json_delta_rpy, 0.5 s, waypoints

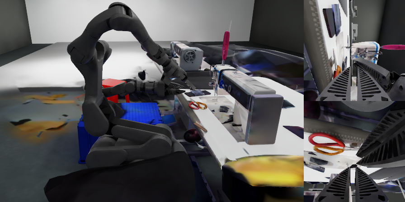R 605 41 92, 67 32 -67, -43 90 0, 14. L 548 39 77, 99 -12 0, 0 0 100, 15. Camera 518 -1419 529, -11 93 -34, 99 11 0

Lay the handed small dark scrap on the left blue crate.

{"right": {"position": {"x": -5.4, "y": 3.1, "z": 4.0}, "rotation": {"roll": 0.1, "pitch": 0.2, "yaw": 2.9}, "grip": 0.09}, "left": {"position": {"x": 9.4, "y": 0.0, "z": 0.9}, "rotation": {"roll": 0.1, "pitch": -0.1, "yaw": 0.1}}}
